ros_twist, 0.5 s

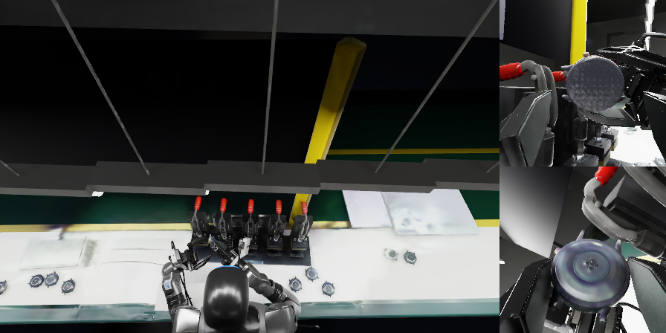R 245 72 257, 66 74 11, 40 -23 -89, 50. L 233 106 244, 32 -80 51, -93 -36 3, 66. Camera -84 -42 1213, 57 -1 -82, -1 -100 1

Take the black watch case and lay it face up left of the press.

right_twist: {linear: {x: 0.000, y: 0.000, z: 0.000}, angular: {x: 0.00, y: 0.00, z: 0.00}}
right_gripper: {position: 0.040}
left_twist: {linear: {x: 0.012, y: -0.028, z: 0.017}, angular: {x: 0.01, y: 0.00, z: 0.00}}
left_gripper: {position: 0.067}
